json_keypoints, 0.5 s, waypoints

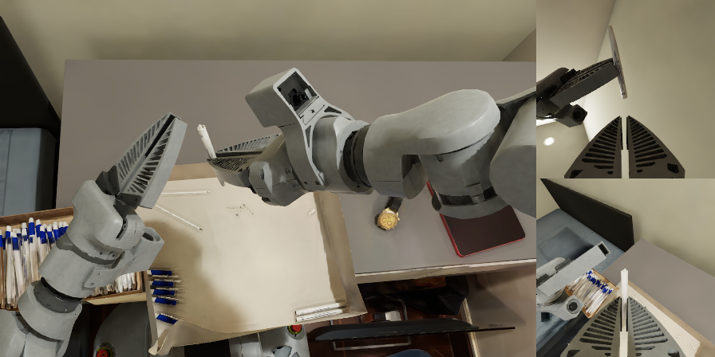R 610 -30 322, 36 48 -80, 66 -73 -14, 8. L 633 31 384, 63 -61 49, 78 45 -44, 8. Camera 372 27 881, 34 -19 -92, -14 -98 15
{"right": {"points": [566.6, -86.8, 418.1, 600.4, -19.2, 323.9, 619.1, -39.9, 319.9]}, "left": {"points": [557.0, 103.3, 325.7, 643.3, 36.8, 377.9, 621.8, 24.3, 390.1]}}

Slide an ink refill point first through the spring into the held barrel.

{"right": {"points": [508.4, -131.3, 411.5, 523.4, -82.3, 302.3, 543.9, -96.1, 301.7]}, "left": {"points": [549.7, 129.4, 320.8, 647.7, 64.9, 349.4, 629.7, 48.5, 361.2]}}
